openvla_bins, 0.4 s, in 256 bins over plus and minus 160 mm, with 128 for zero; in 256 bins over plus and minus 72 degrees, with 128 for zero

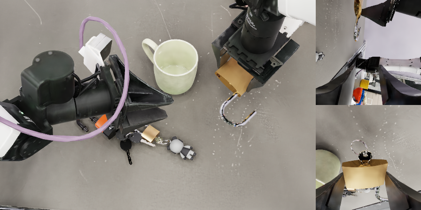R 153 -61 754, 9 33 94, 70 65 -29, 67. L 5 -2 665, 91 -19 36, 21 -54 -82, 41. Camera 728, -1 -48 -88

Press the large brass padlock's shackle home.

123 125 122 122 138 151 71 138 127 136 133 127 130 113
